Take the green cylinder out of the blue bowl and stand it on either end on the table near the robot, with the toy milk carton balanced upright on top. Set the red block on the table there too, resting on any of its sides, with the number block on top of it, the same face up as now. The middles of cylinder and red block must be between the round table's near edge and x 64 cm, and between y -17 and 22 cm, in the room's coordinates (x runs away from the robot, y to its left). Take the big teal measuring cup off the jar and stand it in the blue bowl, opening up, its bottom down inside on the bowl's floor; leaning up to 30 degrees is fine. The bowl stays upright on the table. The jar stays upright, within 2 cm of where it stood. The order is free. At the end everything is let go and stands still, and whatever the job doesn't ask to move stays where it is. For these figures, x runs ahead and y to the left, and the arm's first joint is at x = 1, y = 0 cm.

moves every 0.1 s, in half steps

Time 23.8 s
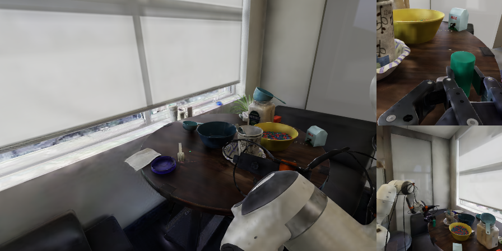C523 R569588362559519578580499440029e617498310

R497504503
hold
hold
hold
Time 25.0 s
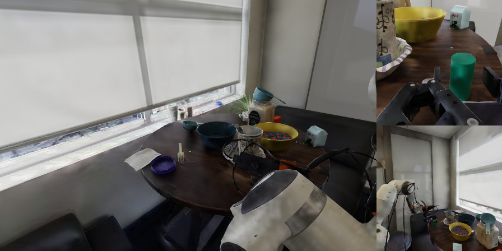C523 R569589362559520579580500440059e617498310

hold
hold
R493478489500500500517
R484456478500500500518
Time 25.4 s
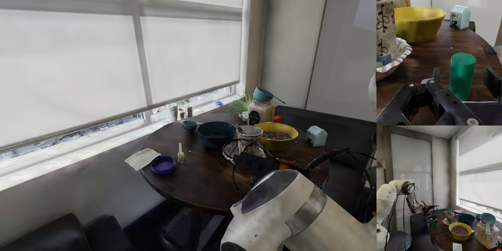C523 R569589362558520579580500440065e618497310

R497436489495504509515
R513422504491510516506
R552430540479522531500
R585448570469530544500
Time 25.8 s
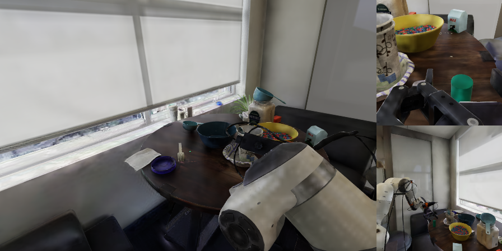C523 R570580364560528575577507436076e626492310

R609470592461532555500
R620482602460532558500
R624488597459530560500
R620494590459530562500
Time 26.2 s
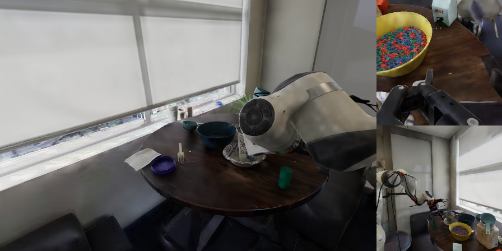C523 R587576382559558556560514421076e647484311

R614498583461528563500
R606500581462528564500
R602502582462528564500
R597502584462528565500
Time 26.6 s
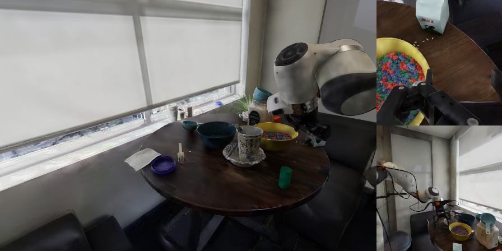C523 R603575396548580537543515411076e664480308

R592500587462528565500
R589498590464528564500
R578498589468526561500
R568496587471524556500
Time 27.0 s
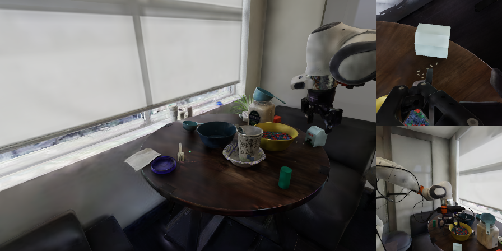C523 R620576409523596514523508403076e674481307

R545492574477518545500
R525490565483514534500
R504494552488508523500
R494496544491504514500
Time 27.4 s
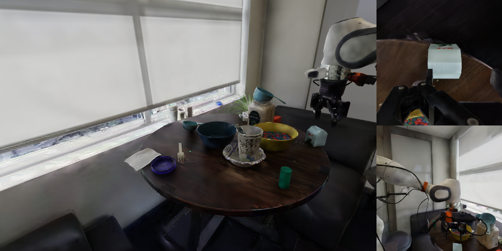C523 R630575417503600502511502401076e677481309

R487500534495500509500
R487498527496498505500
R486498523
R488496523
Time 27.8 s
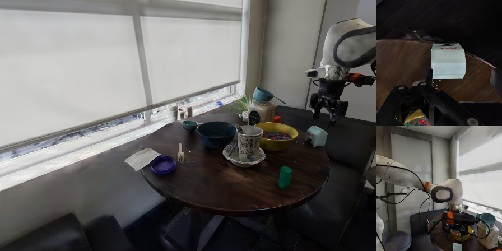C523 R629576418501600501510501401076e675481311

R489494522
R489494522
R492496518
R494498513
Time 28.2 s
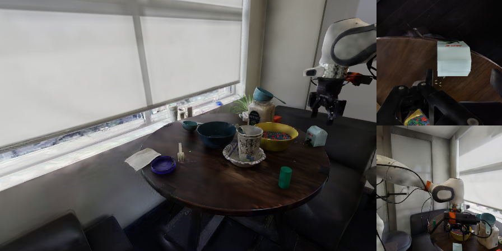C523 R629575420500600501511501401076e674481312

R496500505
hold
R497500495
R498498493
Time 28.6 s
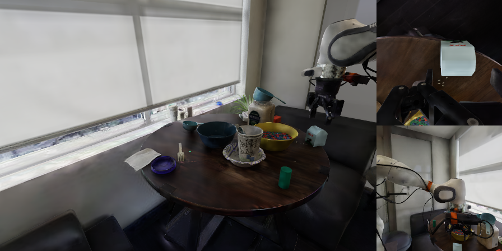C523 R628575421500600500511500401076e673481313

R498498493
R500498494
R502498494
R502498494
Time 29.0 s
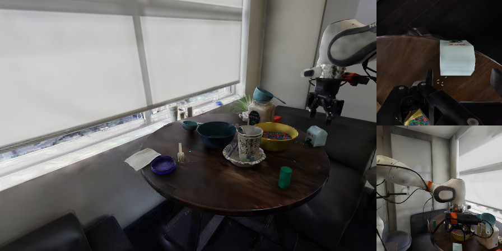C523 R628575421500600500512500401076e673481313

R501496496
R501496496
R499496496
R499498496
hold
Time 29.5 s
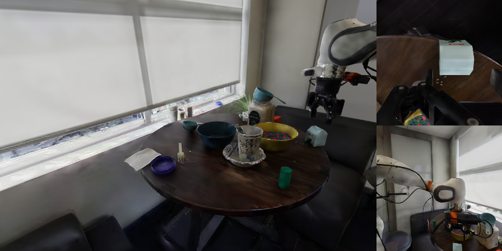C523 R628575421500600500512500401076e673481313

hold
hold
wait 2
R502526501
R505548504
